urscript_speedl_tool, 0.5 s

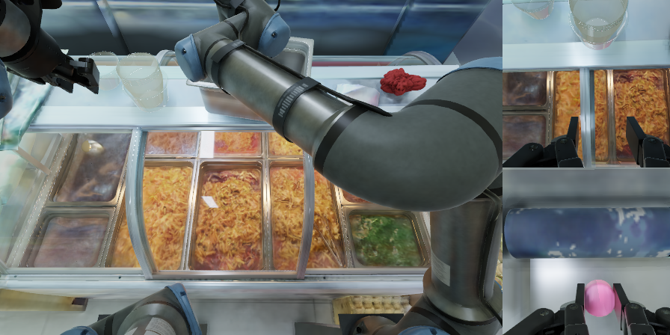R -25 563 650, 5 97 25, 98 0 -18, 27. L -337 380 400, -3 92 39, 100 3 -1, 45. Camera 665, 0 87 49, 100 0 0

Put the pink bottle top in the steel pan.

speedl(in_tool([-0.015, -0.001, 0.097, 0.00, 0.00, 0.00]), a=5) # right
rq_move(255) # right
speedl(in_tool([0.193, 0.067, 0.178, 0.06, -0.22, 0.01]), a=5) # left
rq_move(121) # left
